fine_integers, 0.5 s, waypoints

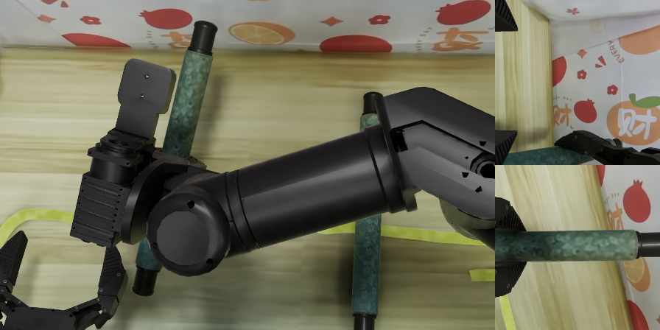R 438 85 140, 37 -14 -92, -36 -93 -1, 33. L 373 225 113, 94 -18 -27, -19 -98 1, 108. Camera 169 16 1021, 28 -3 -96, -10 -100 0
43844,8476,14046,29616,-5534,6143,3280,37298,22476,11282,24069,-2177,18149,10780

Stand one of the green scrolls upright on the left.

45945,11475,19649,29074,782,12444,1593,37298,22476,11282,24076,-2142,18143,10780
